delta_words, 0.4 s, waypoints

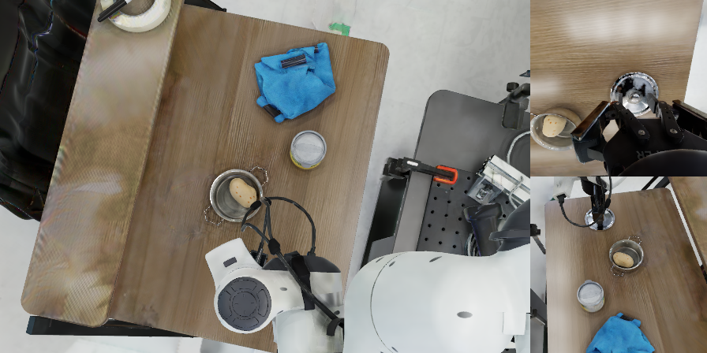R -28 1152 -60, 0 100 0, -27 0 -96, 46. Camera 1175, 0 99 13, 100 0 0

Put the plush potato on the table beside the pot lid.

R right 7 up 19 away 1 tipaway 0 close 1
